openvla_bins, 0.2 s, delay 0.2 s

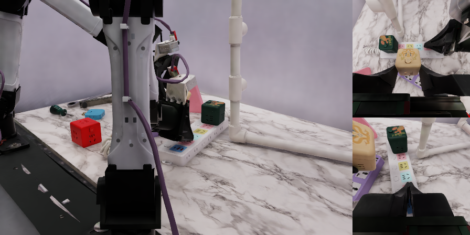R 34 43 811, 66 10 74, 72 19 -67, 0. L -9 -57 886, 75 63 -20, -50 36 -78, 58. Camera 369, 0 -94 -34

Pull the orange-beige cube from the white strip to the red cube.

132 122 132 127 128 128 0 108 129 136 137 123 145 50
